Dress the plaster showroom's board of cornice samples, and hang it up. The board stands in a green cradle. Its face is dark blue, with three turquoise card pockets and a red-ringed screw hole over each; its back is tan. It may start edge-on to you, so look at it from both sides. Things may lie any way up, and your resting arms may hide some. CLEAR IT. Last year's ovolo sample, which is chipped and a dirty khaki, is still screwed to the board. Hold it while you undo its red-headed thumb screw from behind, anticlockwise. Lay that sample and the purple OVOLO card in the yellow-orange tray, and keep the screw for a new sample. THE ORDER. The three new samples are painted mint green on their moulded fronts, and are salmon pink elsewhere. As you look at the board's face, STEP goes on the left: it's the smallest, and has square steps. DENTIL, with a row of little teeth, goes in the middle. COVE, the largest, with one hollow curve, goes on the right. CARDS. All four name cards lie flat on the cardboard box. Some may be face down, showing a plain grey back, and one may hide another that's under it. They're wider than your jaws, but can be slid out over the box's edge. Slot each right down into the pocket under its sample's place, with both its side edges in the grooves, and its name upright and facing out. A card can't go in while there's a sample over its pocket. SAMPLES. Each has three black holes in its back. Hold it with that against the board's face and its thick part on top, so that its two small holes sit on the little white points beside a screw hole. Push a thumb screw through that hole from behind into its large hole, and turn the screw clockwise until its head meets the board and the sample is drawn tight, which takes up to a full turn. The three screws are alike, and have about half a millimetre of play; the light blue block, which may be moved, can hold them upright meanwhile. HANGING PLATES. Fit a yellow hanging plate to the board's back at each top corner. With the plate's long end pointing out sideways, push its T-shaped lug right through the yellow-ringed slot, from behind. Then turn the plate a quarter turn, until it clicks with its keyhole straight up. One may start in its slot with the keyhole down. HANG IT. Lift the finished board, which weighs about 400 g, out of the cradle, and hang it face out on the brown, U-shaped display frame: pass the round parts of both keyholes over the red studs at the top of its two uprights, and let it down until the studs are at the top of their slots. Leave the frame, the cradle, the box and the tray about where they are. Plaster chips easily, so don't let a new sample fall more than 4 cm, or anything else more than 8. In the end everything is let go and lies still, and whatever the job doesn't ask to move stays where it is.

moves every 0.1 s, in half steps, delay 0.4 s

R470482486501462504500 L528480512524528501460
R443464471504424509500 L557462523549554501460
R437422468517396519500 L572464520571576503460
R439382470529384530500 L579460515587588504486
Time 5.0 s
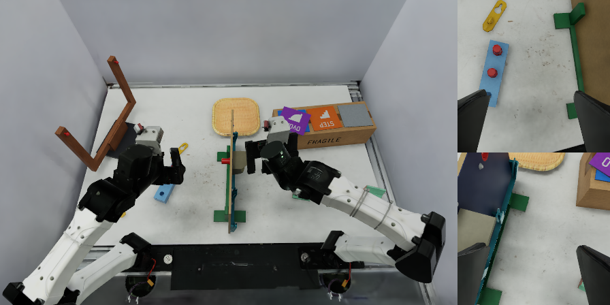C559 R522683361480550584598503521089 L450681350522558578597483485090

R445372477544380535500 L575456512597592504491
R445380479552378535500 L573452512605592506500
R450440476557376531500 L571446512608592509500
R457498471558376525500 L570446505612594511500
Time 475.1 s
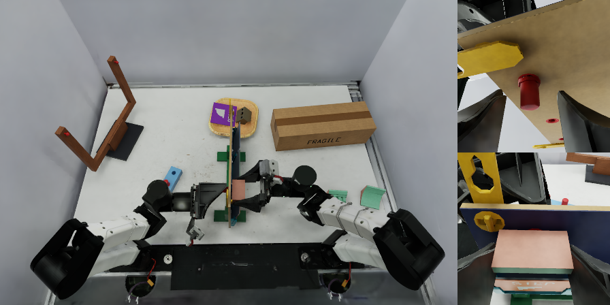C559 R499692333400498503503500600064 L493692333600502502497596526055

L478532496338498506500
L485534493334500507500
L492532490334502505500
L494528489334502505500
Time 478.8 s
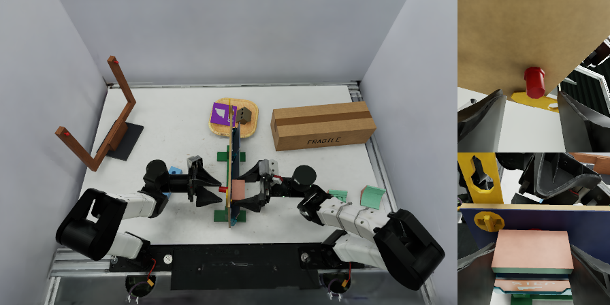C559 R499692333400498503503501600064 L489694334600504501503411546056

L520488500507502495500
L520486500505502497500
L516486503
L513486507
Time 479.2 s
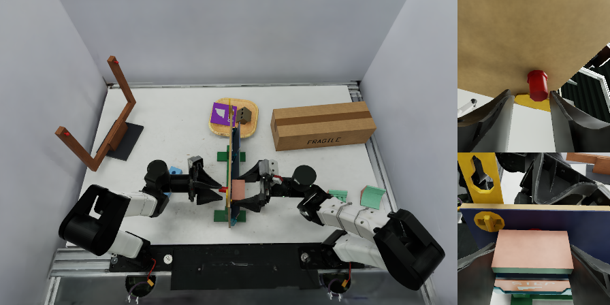C559 R499692333400498503503501600064 L489695334600504500503411546039

L511486506
L511486508
L511486508
L511486508
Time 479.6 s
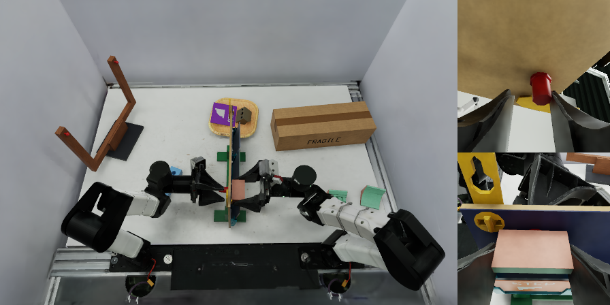C559 R499692333400498503503500600064 L491695333600504499504411545039

L509486508505498497461
L505490507503498496461
L503494505502498498476
R500504498 L500504498498500502484
L500502500498500502484
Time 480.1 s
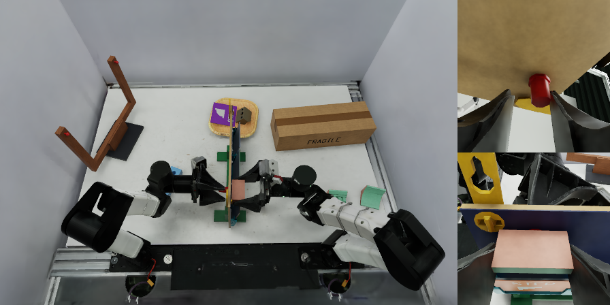C559 R499692333400498503503500600064 L492695333600503499503411545032

L500502500498500502484
hold
hold
hold
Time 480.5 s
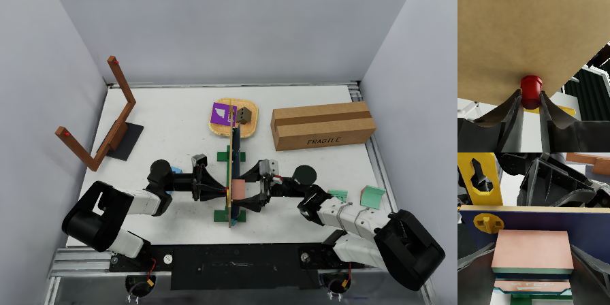C559 R499691333400498503503500600064 L492693334600502499502410543017

hold
L500510498536500501490
L500518498575502502490
L500518500599502503490
L500518502609502503490
L498518502609502503490
L500500500500500500490
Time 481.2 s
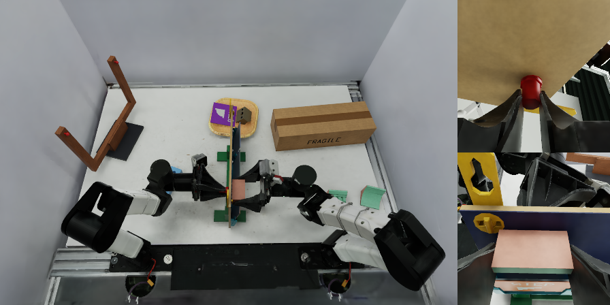C559 R499691333400498503503500600064 L492693334600502500502408538017

L500500500500500500490
L500500500486500499490
hold
hold
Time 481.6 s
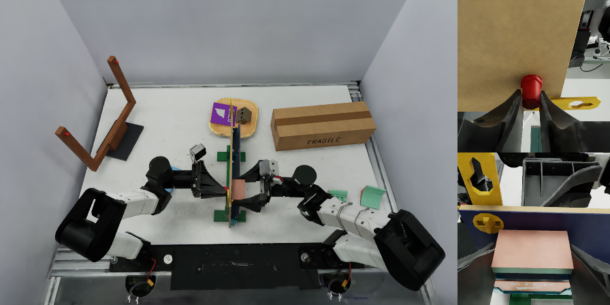C559 R499692333400498503503499600064 L492693334600502500502400496017

R498502498500500502519
R500502498500500502519
R500502500500500502518
R502504500
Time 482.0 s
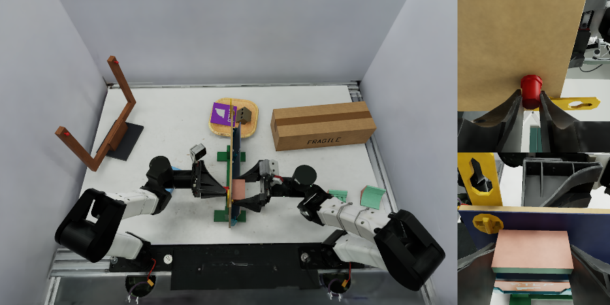C559 R499692333400498503503500600064 L492693334600502500502400501017

R502504500
R502504500
hold
hold
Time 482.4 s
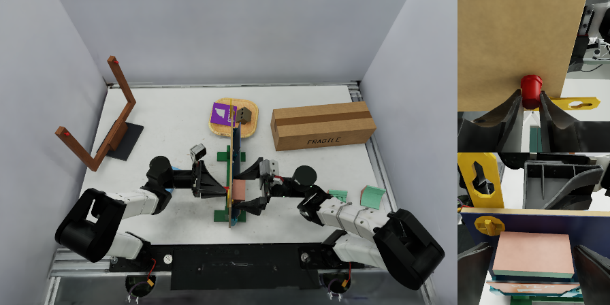C559 R499691333400497503503500600082 L493693334600502500502400501017

hold
L498500500514502501490
L498500500528502503490
L498500500540504502490
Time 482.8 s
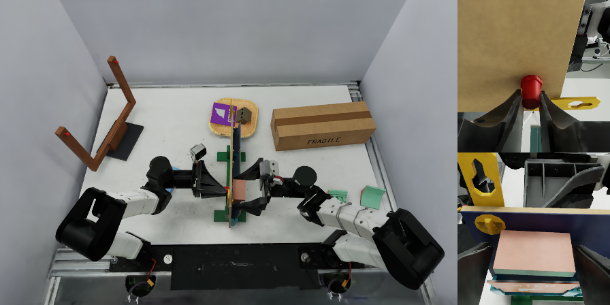C559 R499692332400497503503500600082 L493693334600502500502400500017

L500500500548504503490
L502500502553504502490
L502500502553504502490
L502500502553504502490
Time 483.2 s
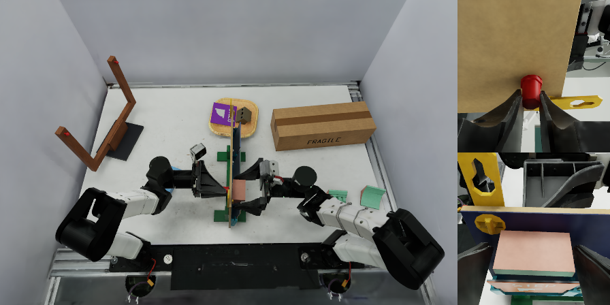C559 R499692332400497503503500600082 L493693334600502500502400495017

L502500502555504502490
L502500500554504504490
L502500500554504504490
L504500501555504502490
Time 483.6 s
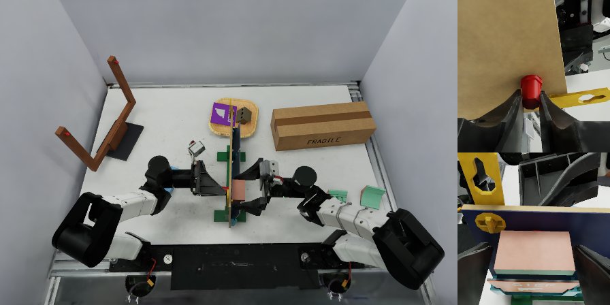C559 R499692332400497503503500600082 L492693334600501500502404472017

L504500499555504502490
L504500501555504502490
L502500500555504502490
L502502500555504502490
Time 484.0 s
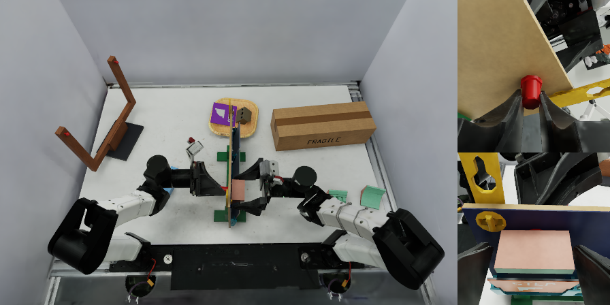C559 R499692332400497503503500600082 L492692334600502501502413450017

L502502498555504502490
L502502500555504502490
L500502500555502502490
L500502500555502502490
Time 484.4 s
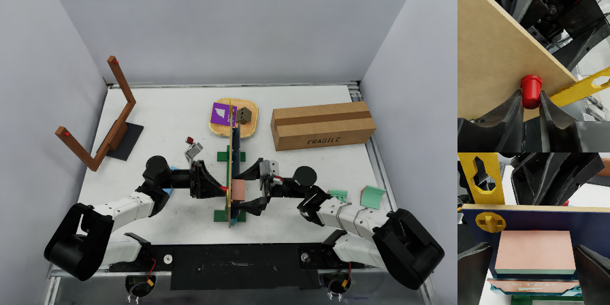C559 R499692332400497503503500600082 L492692334600501500501428431017

L500502498555502502490
L500502498555502502490
L498502500557502503490
L498502500557502503490
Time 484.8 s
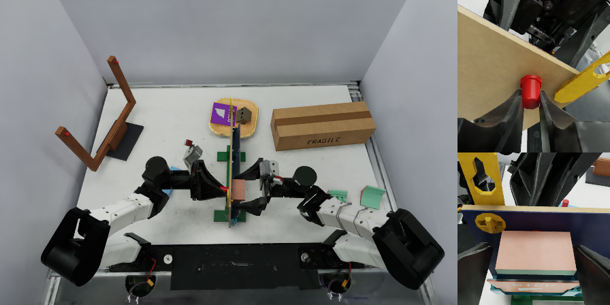C559 R499692332400497503503500600082 L493692334600501500500446416017

L498502500557502501490
L498502500557502501490
L498502500559502501490
L498502500559500501490
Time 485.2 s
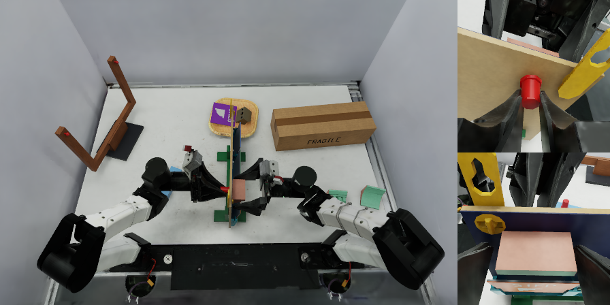C559 R499692332400497503503500600082 L493692334600502499500467406017

L498502500559500501490
L498502500543500500490
L498502500528502501490
L498502500516502501490
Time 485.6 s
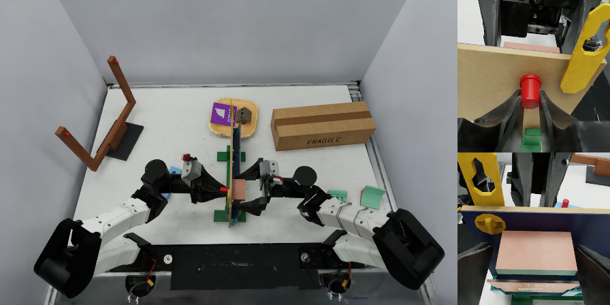C559 R499692332400497503503500600082 L493692334600502499499490400017

L498502500510500502490
L498502500508500502490
L498502498506500501490
L498502500518500501490
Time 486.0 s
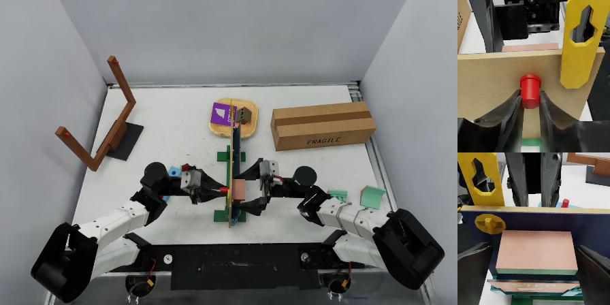C559 R499692332400497503503500600082 L493691334600502499499508400017

L498502498530500502490
L498502498540500502490
L500502500545500500490
L500502500547502501490
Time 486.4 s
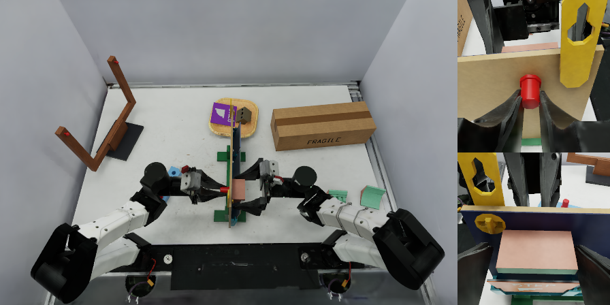C559 R499692332400497503503500600082 L493691334600502499499512401017

L500502498549502499490
L500502498549502499490
L500502498551502500490
L500502498551502500490
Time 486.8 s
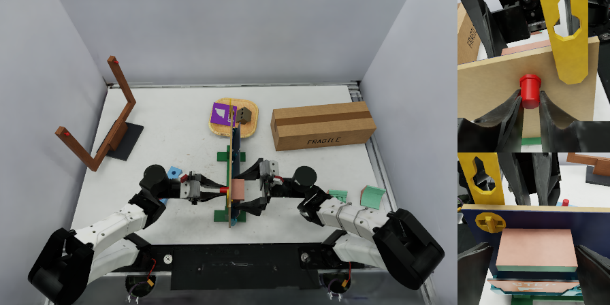C559 R499692332400497503503500600082 L493691334600502500499530404017

L502502498551504500490
L502502498551502500490
L502502498551504500490
L500502498551502500490
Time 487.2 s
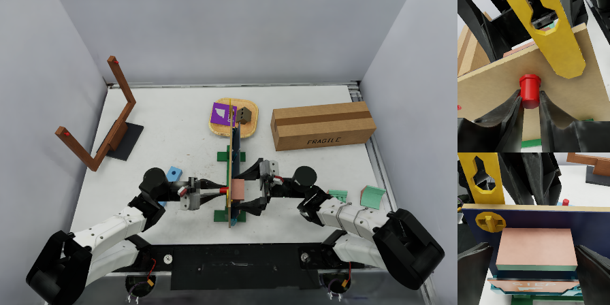C559 R499692332400497503503500600082 L492691334600502500499551414017

L501502496549502499490
L501502496549502499490
L501502496551502500490
L501502496551502500490
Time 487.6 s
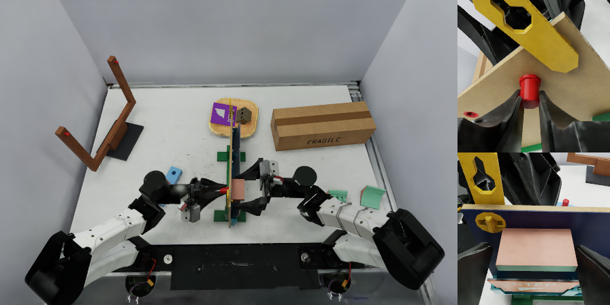C559 R499692332400497503503500600082 L493691333600502499498570429017

L500500500500500500490
L500500500500500500490
hold
hold
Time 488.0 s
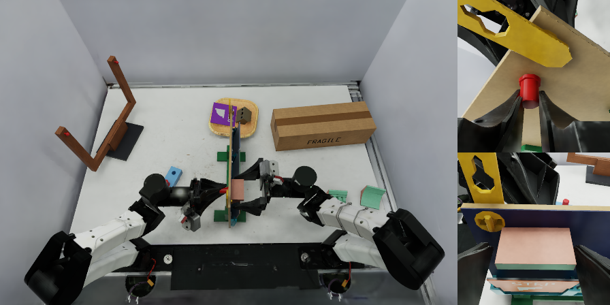C559 R499692332400497503503500600082 L492691333600502500499584446017

hold
L500500500508502500490
L500500500521504498490
L500500500533504496490
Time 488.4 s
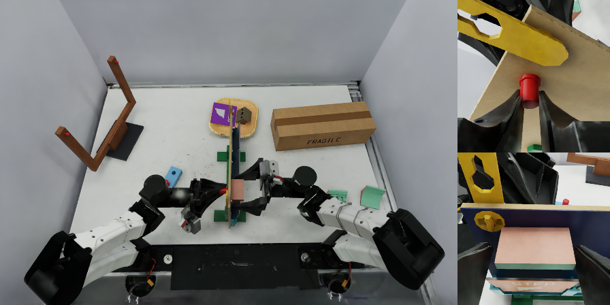C559 R499692332400497503503500600082 L492691333600501500499587451017

L500500500545504497490
L500500500500500500490
L500500500500500500490
hold
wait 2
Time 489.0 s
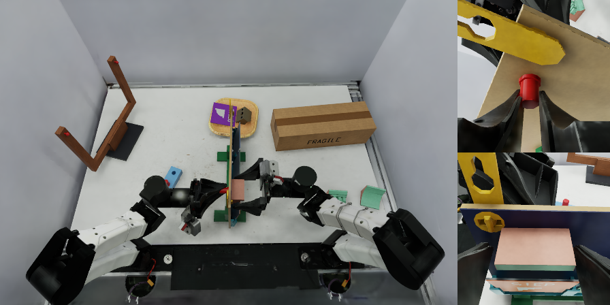C559 R499692332400497503503500600082 L493691333600500499499591458017

R515502495498498498500 L500500502496500499519
R533506488498494498500 L500500502496500499519
R549532489486498489500 L502504492494506501518
R558558493473502481500 L503510482493510503500
R567578489457510467508 L485508483495510503500
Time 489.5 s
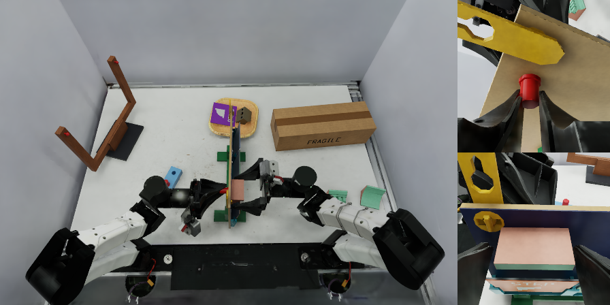C559 R499692332400497503503500600082 L492691333600500499499591459017

R574584484449516458508 L468506486496510501500
R597570484446530451506 L449520502489498506500
R616560488443540446500 L438540515480488510500
R630544501440550442500 L450560535459476523500
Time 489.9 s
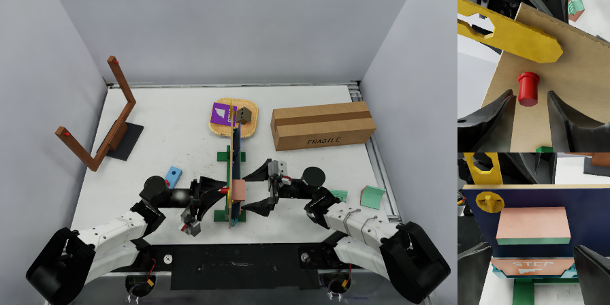C559 R506695333400501506506505600083 L493692333600500498499591458035

R637534508438556439500 L464572552443468532500
R643542507433560436500 L468572571429456543500
R644548501429560433500 L460554594427444553500
R643554497427558435500 L438550590427438563500
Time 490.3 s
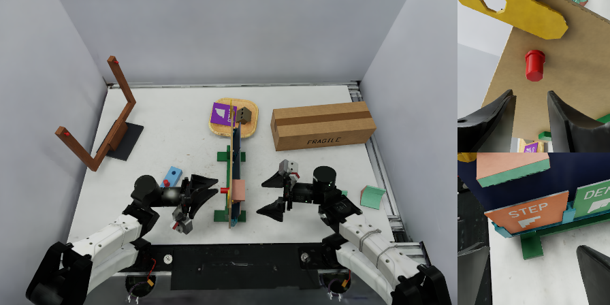C559 R520701333405522521525521594089 L485691335600501503501590457035

R645550497429558435500 L419560572423436571500
R647542500433558436500 L396564543426438577500
R648534502435560437500 L382556520434442579500
R648528506437558437500 L367570493435448585500
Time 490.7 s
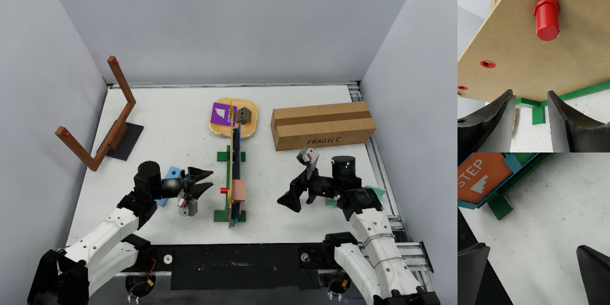C559 R541705339426554540562533571089 L482696347596520520498574433035

R649526508437560437500 L355588470434454589500
R642526515442560442500 L344594444431460595500
R636522524447558445500 L335584428430466599500
R604526518457546457500 L348548434440476592500
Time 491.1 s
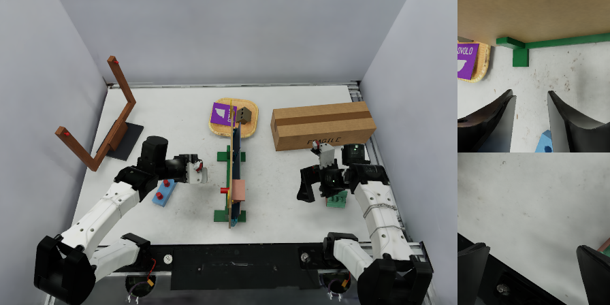C559 R562712341458584533588530536089 L471700358575557534502549413035

R579530511464534467500 L362522447447482584500
R547516501477520479500 L391516455457490565500
R527500505490512486500 L415522455464494550500
R517488509500508490500 L444514461476498532500
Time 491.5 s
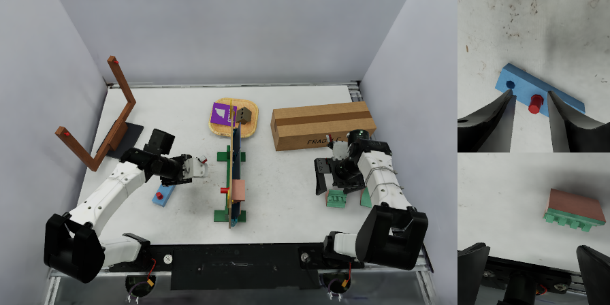C559 R581719344488599512599512504089 L452713355536591522506521402035

R512484512502506492500 L465504471484502519500
R510484512503506494500 L478498477488502510500
R510484512503504496500 L483498481489502506500
R508488510 L487498481489502504500
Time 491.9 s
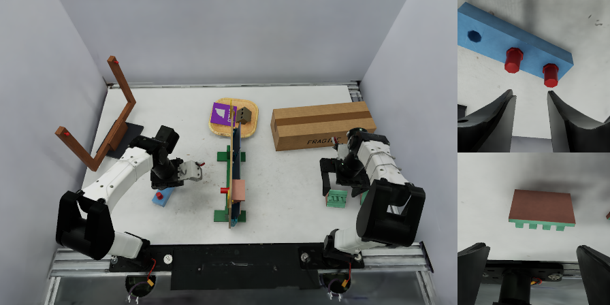C559 R587724344497600500600503494089 L438718351505600505509505401035

R504492503 L489498482491502504500
R501498496 L491498484491502502500
R499500494 L496498491494502501500
R499502496 L499500496
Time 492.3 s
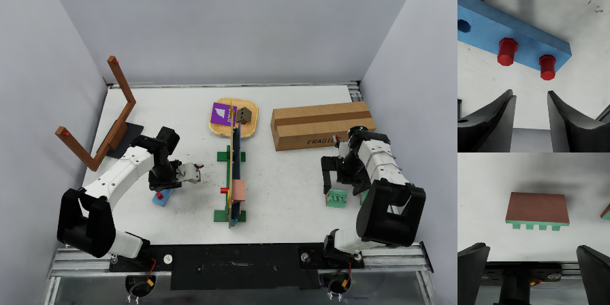C559 R588722346499600502600501493089 L436719350501600503509503400035

hold
L504498503
L503498505
L503498505
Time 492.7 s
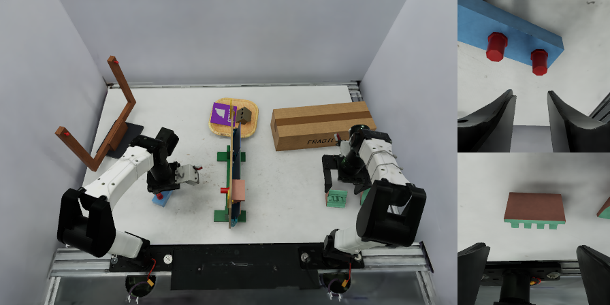C559 R589722346500600502600500492089 L434719347499600499509499400035

L503498505
L503498505
L504498503
hold
